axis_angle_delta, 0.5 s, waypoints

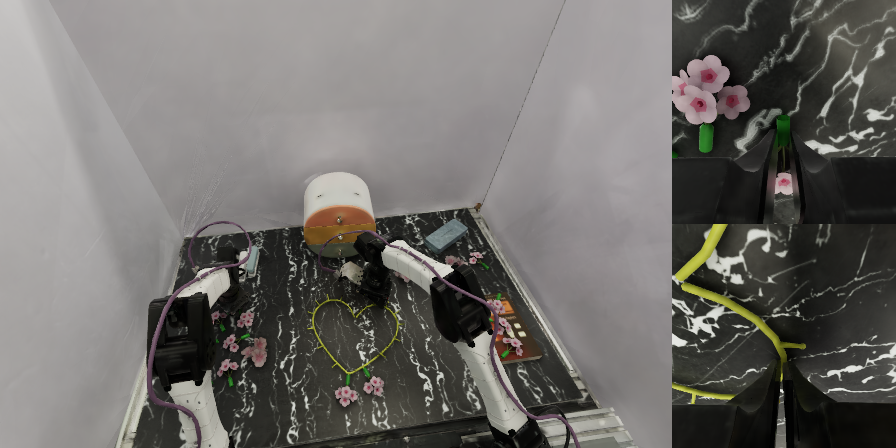R 404 -92 16, -4 17 -98, 93 -35 -10, 5. L 420 341 17, 25 26 -93, 72 -69 0, 9. Camera -93 58 892, 69 -4 -72, -8 -100 -3

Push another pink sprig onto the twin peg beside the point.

right rotation: 0.45 -0.89 0.00 0.1; gripper: 0.0
left position: 0.1 -0.5 4.8; rotation: 0.06 -0.92 -0.38 4.9; gripper: 0.0
